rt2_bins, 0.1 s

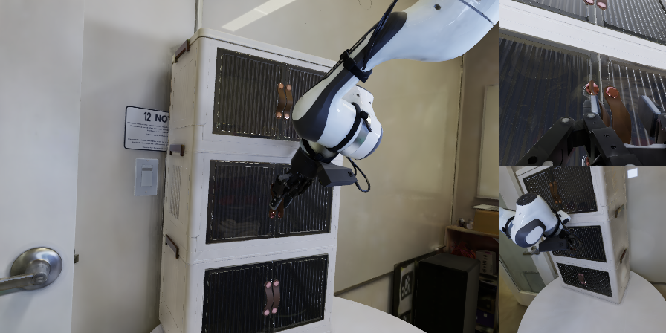R 758 47 412, 56 10 -82, -19 98 -1, 43. Camera 147 571 529, 82 -57 -3, -57 -82 6

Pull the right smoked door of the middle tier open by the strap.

0 119 127 128 128 128 127 129
